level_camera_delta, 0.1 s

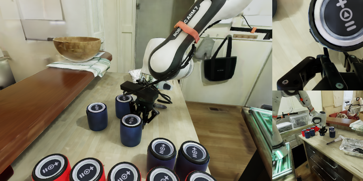R 27 403 475, -18 96 -23, -80 -1 60, 23. Camera 440, 2 45 89, 100 -4 0

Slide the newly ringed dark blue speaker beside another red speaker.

R465507465499504499499
